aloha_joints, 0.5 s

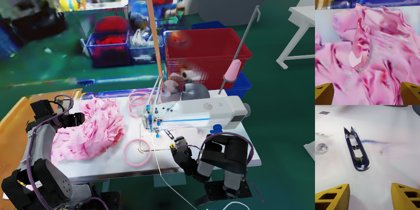R joints 62 107 13 61 46 21, 247 -106 111, 91 16 -38, 21 -98 8, 41. L joints 26 81 65 -34 20 21, 367 426 287, 69 -4 -72, -5 -100 1, 68. Camera -91 11 907, 62 -3 -78, -8 -100 -3
[0.454, 1.420, 1.141, -0.592, 0.348, 0.369, 0.73, 1.075, 1.875, 0.228, 1.057, 0.802, 0.365, 0.44]

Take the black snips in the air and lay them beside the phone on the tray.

[0.454, 1.420, 1.141, -0.592, 0.348, 0.369, 0.73, 1.072, 1.888, 0.241, 1.144, 0.789, 0.358, 0.45]
